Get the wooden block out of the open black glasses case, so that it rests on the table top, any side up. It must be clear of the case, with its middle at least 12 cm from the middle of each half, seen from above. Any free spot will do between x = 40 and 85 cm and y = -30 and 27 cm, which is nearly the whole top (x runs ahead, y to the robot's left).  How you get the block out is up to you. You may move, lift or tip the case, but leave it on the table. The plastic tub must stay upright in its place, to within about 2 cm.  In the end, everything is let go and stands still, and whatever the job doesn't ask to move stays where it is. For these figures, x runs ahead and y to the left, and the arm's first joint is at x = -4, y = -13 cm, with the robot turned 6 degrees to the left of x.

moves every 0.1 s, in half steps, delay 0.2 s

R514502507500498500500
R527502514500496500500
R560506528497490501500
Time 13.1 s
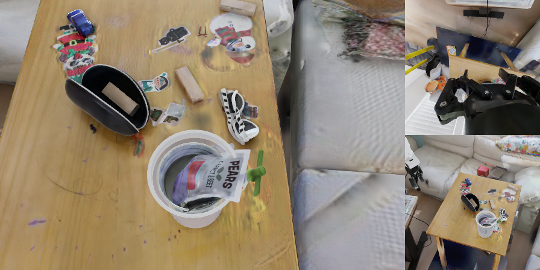C563 R390585303526596496473512596088e258540281

R588506539496484501500
R622508556492476504500
R647508565490468505500
R666512571490462511500
R676516573488458517500
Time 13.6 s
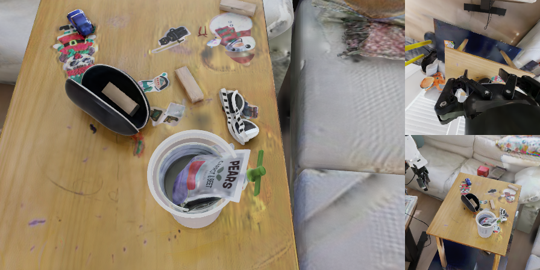C563 R403587311527596497464513592088e270532282

R680520574489456524500
R684522573492454529500
R681524570494456530500
R675528570498460531500
R654526567501466528500
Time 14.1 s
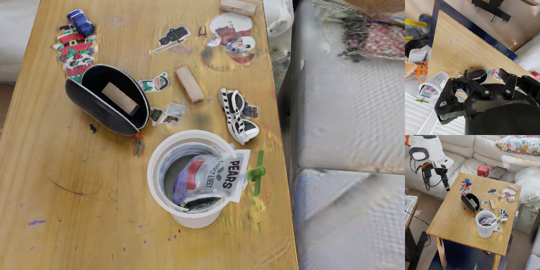C563 R431593324517598497440513579088e304521289

R639522564501470526500
R617516554502478520500
R599508545503482516500
R577502535502488511500
R558496529503492510500
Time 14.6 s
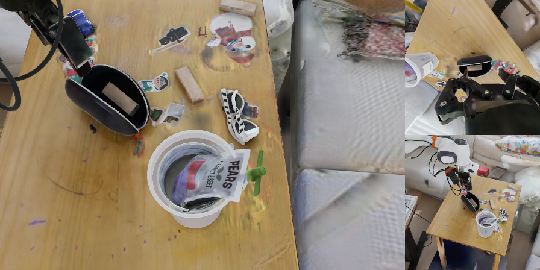C563 R454600334504600499426504568088e335523298

R536490519502496507500
R521486512502496505500
R510484508
R504484506
R501486504
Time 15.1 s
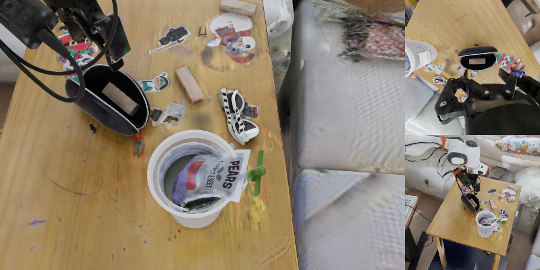C563 R461602337501600499425502566088e346528301

R501488504
R501490503
R504494501
hold
hold
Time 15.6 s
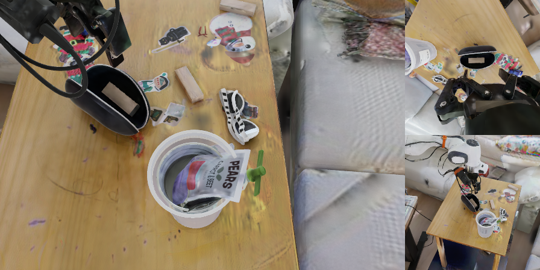C563 R461600337500600500424500565088e346528302

hold
hold
hold
hold
hold
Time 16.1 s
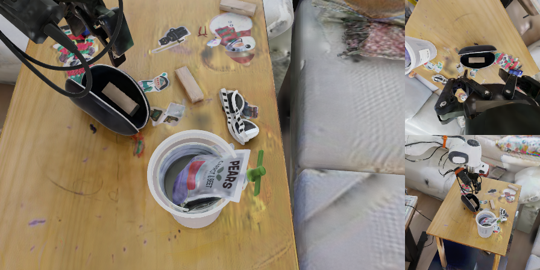C563 R462600337500600500424500565088e347529302

R498514495
R499526491
R501554485
R500576481
R502596482501502498500
R499606485
R498606489
R496604492
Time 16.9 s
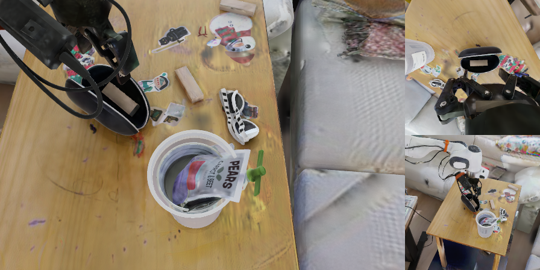C563 R462612335498600499424499565088e349530302

R495588496
R495574496
R495556496
R495546496
R495532496
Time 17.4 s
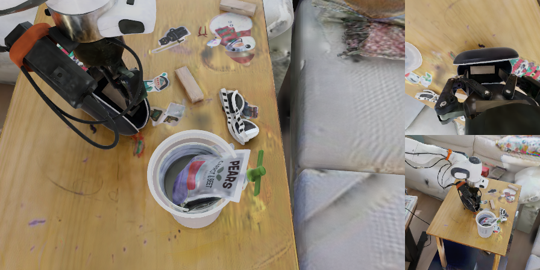C563 R462628335498600499424499566088e352531303

R495524496
R497516497
R497510497
R496508499
R496508499
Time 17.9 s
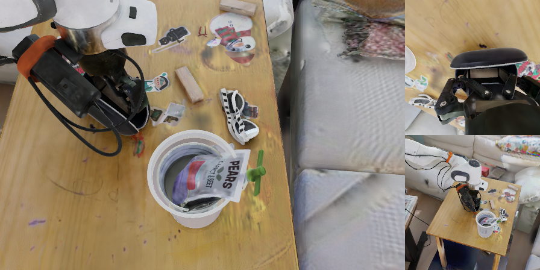C563 R462631334498600499425499566088e352532303

R496508499
R494506498
R492502497
R492496499
R493492502
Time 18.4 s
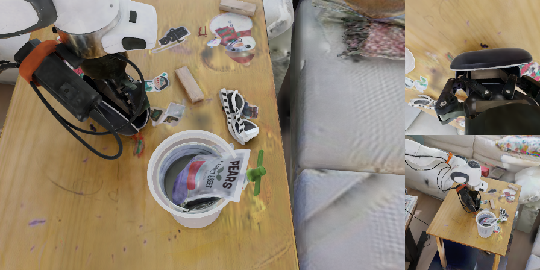C563 R463633334500600499425500566088e352531303

R493492502
R496494501
hold
hold
hold
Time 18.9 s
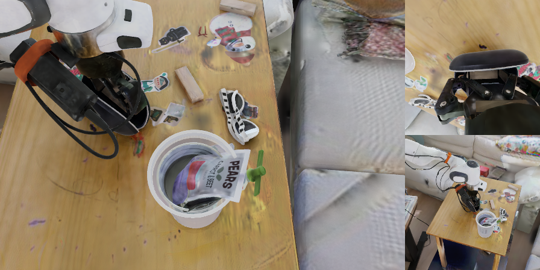C563 R462632334500600500424500566088e351531302

R503504499
R504502501
hold
R504502501
R504502501
R504502501
R504502501
R504502501500500500460
R504502501500500500460
R504502501500500500460
R504502501500500500460
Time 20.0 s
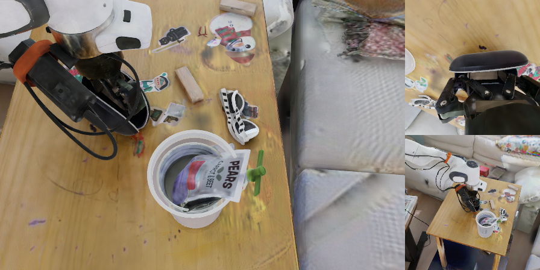C563 R461632334500600500425500566075e351531302

R504502501500500500460
R504502501500500500460
R501490498
R498476495
R495448490
R492420487
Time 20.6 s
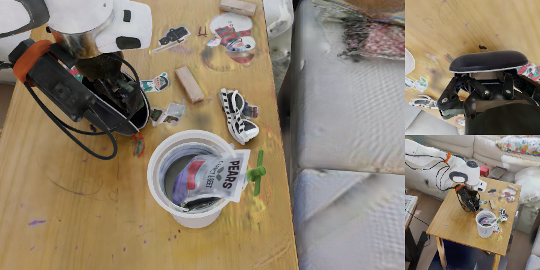C563 R462632334500600500424500566075e350530302

R488392487
R483372488
R480372484
R479380482
R478406477
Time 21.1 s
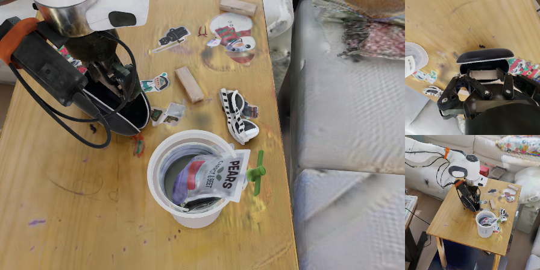C563 R462616333502600500424501565075e348529301

R477428475
R479456480
R482474485
R484484490
R484486490
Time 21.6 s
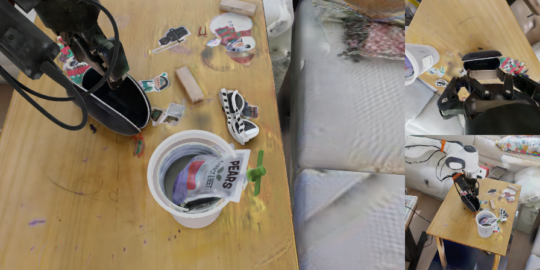C563 R461604331502600500424501565075e344527299

R488486492
R492488493
R495492496
hold
hold
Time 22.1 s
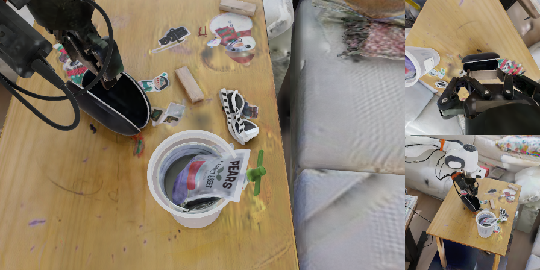C563 R459603330500600500425500566075e344527299

hold
hold
R499504502
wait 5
R494504487
R487504472
R472502441
R458498415
R439500390
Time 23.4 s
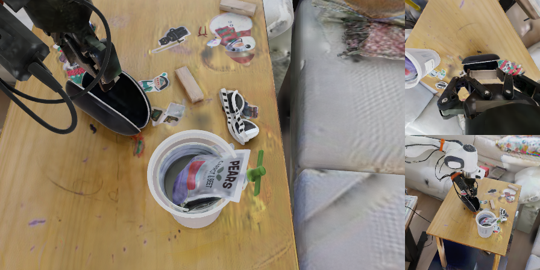C563 R458603327499600499424500566075e342526298

R430502374
R424522372
R425540376502500494490
R435578401500500494490
R445606421500498494490
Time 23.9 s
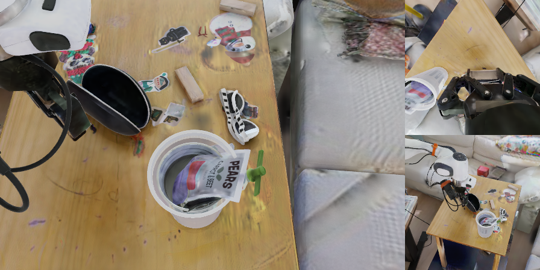C563 R448606304497600500425498566075e333522293

R459616447500498494490
R471614462498498495490
R483586477498498495490
R493562485498498493490
R501542490498498493490
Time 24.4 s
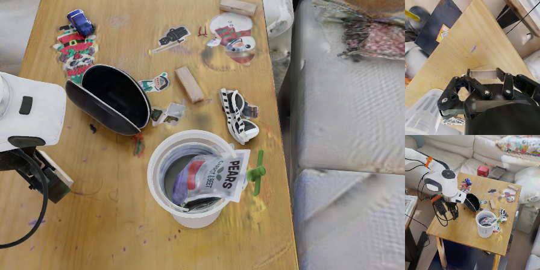C563 R440626293497600501425497566075e328521290

R507534492498498495490
R509522493
R512512491
R512506491
R512502491
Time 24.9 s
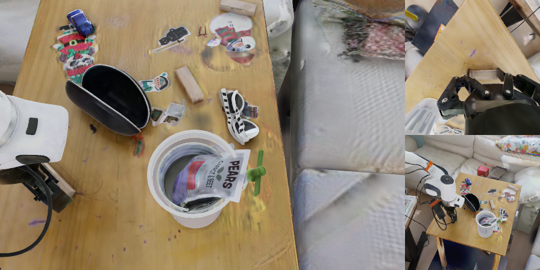C563 R439632293498600501425498566075e329521290

R512502491
R512502491
R509502493
R506502496
R503502497
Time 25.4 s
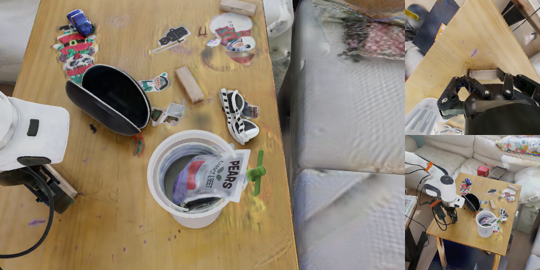C563 R440632292499600501425499566075e329521290

hold
hold
hold
hold
R500500500500502500514
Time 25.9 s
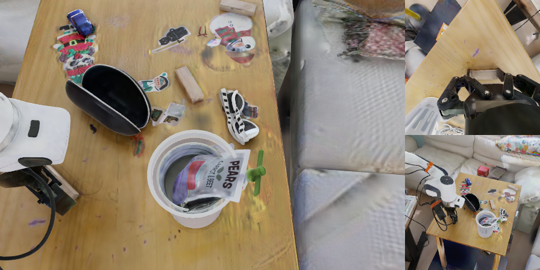C563 R441632292500600500424500565075e330521290

R500502500500502500513
R500500500500502500513
R499500502500502500507
R499484502
R499470502
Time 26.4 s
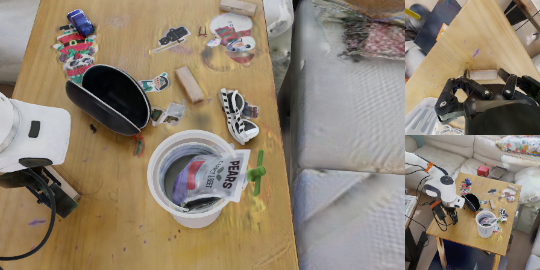C563 R441633292500600500424500565088e329521290

R499438502
R499408502
R496386501
R494376500
R492392499
R489414500
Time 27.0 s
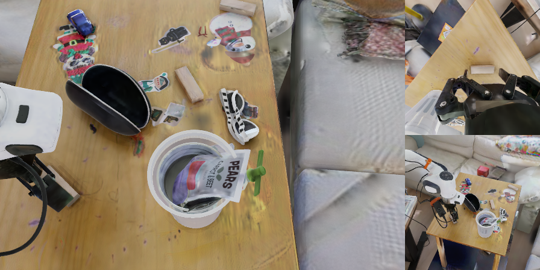C563 R442621292501600500424501565088e326521290

R491446501
R491468501
R491482501
R491486501
R493486502
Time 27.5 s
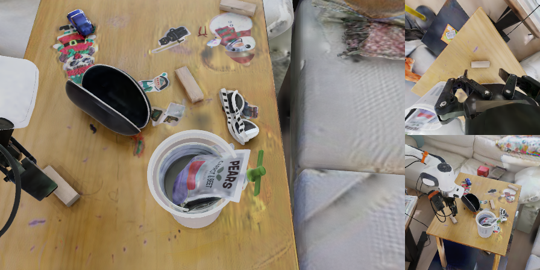C563 R441611292502600500424501565088e323520289

R493486502
R496488501
R497490501
R500496500
R500498500
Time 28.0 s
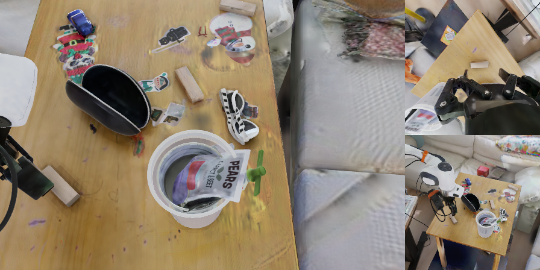C563 R441610292500600500425500566088e323520289

hold
hold
hold
hold
hold
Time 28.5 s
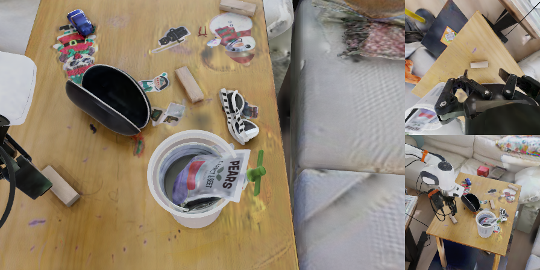C563 R440610292500600500425500566088e323520289

hold
hold
hold
hold
hold
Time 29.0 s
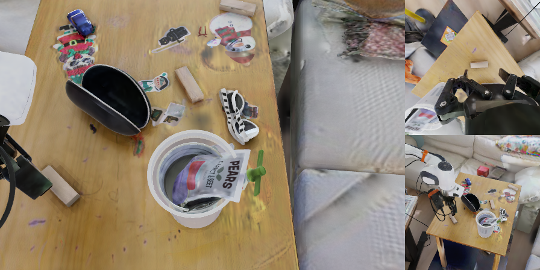C563 R440610292500600500425500566088e323520289

hold
hold
hold
hold
hold
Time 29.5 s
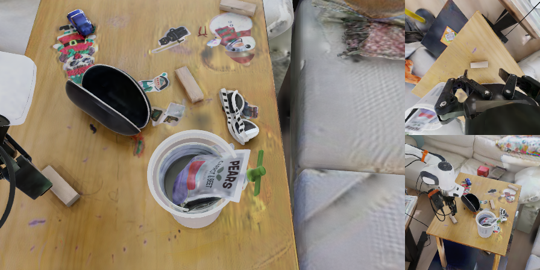C563 R440610292500600500425500566088e323520289

done
